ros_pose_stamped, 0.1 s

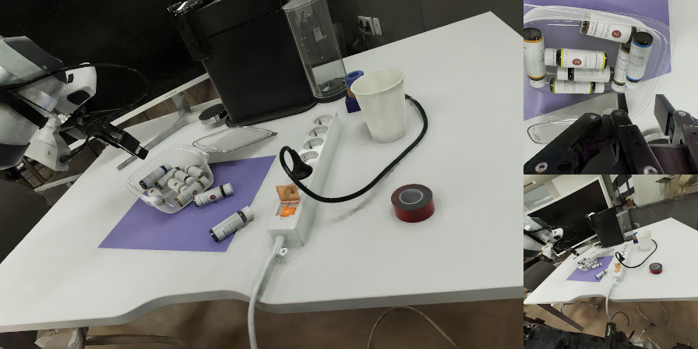R 587 105 118, 45 -5 -89, 44 88 17, 33. Camera 35 -421 374, 76 39 -52, 21 -90 -38
pose: {position: {x: 0.5866, y: 0.1048, z: 0.1177}, orientation: {x: 0.240, y: 0.942, z: 0.033, w: 0.231}}
gripper: {position: 0.0333}

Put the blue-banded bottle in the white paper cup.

pose: {position: {x: 0.5876, y: 0.1084, z: 0.0954}, orientation: {x: 0.255, y: 0.938, z: 0.030, w: 0.231}}
gripper: {position: 0.0335}
